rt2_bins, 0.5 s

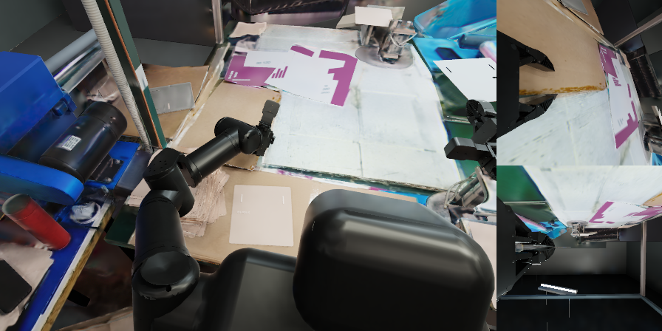R 656 -371 308, 99 13 0, 0 0 100, 2. L 704 219 20, 74 11 -66, -6 -97 -24, 60. Camera -64 100 802, 61 13 -78, 21 -98 0

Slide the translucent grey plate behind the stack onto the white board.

0 128 128 128 128 128 128 255 143 129 134 128 128 128 92
